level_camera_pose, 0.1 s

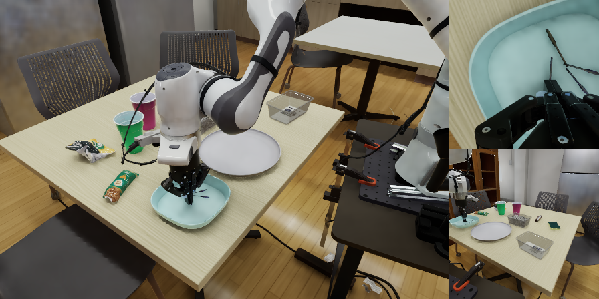R -96 561 575, 1 100 -1, 79 0 61, 3. Camera 583, 0 58 82, 100 1 0
R476640394501600499579500561003

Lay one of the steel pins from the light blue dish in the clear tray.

R476633395500600500579500561000
